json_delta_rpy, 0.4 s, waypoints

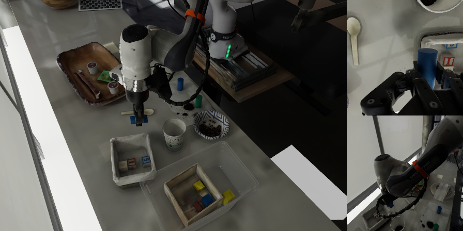R 608 299 157, 9 0 -100, 35 94 3, 29. Camera 805 874 871, -33 -56 -76, -86 51 0

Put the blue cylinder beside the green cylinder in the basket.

{"arm": {"position": {"x": 69.5, "y": 78.8, "z": -48.4}, "rotation": {"roll": -3.2, "pitch": -1.8, "yaw": 3.2}, "grip": 0.00}}
